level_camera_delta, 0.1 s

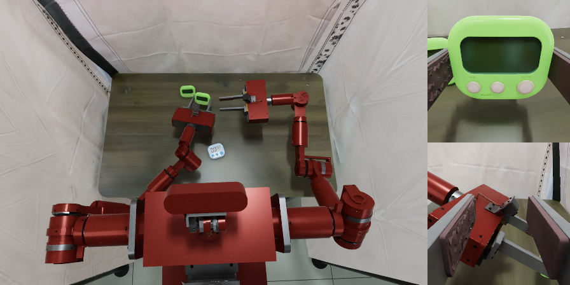R 27 1001 476, -99 10 -3, -3 0 100, 37. L -60 1119 553, 23 40 89, 97 -6 -22, 69. Camera 1202, -1 95 30, 100 1 0

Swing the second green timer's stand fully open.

R500500500500500500501 L501509503500491503486
